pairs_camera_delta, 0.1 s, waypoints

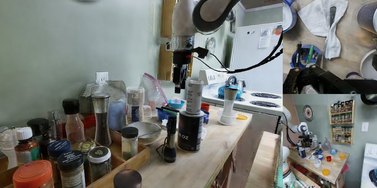R 166 -11 635, 1 97 23, -46 21 -86, 87. Camera 313, 2 -98 -22

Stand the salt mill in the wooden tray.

position x=+22 y=-11 z=+8 rotation rx=-0.6 ry=-0.1 rz=+1.6 grip=+1
